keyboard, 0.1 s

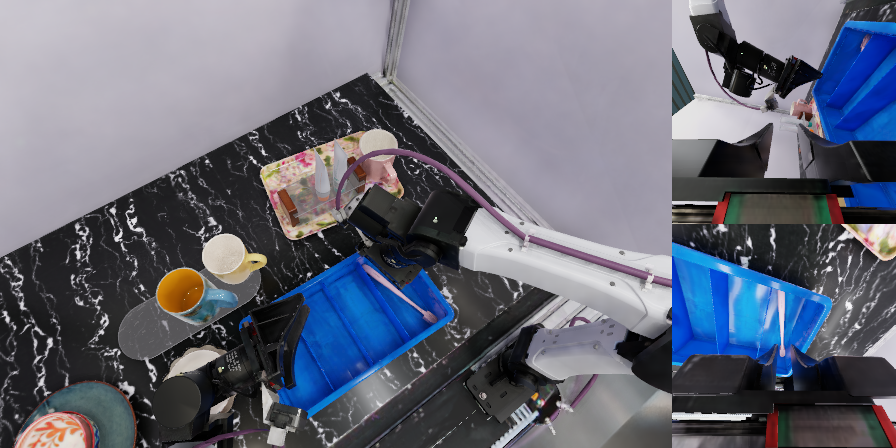R 110 636 201, -14 97 21, 66 -7 75, 20. L -53 560 116, 88 -6 47, 15 98 -16, 41. Camera 757, 0 91 42, 100 0 0

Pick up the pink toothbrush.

R> x1 L> s1 i1 x1
